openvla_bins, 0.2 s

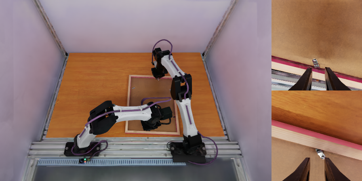R 161 -96 1132, -1 45 89, 97 -22 12, 17. L 84 220 935, 0 49 87, 96 -24 13, 18. Camera 967, 1 -51 -86

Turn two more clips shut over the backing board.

129 130 128 128 123 119 52 128 131 132 128 128 128 47
